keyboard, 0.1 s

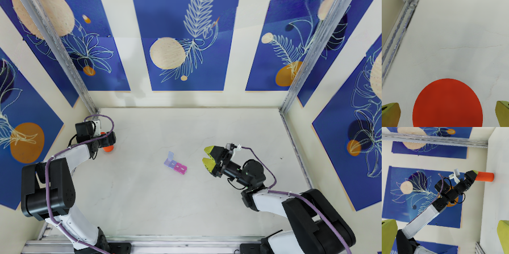R 50 640 375, -85 -9 52, -4 99 11, 89. L -447 757 547, -17 67 72, 97 1 22, 82. Camera 860, -1 78 63, 100 1 0

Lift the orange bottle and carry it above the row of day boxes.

L> x1
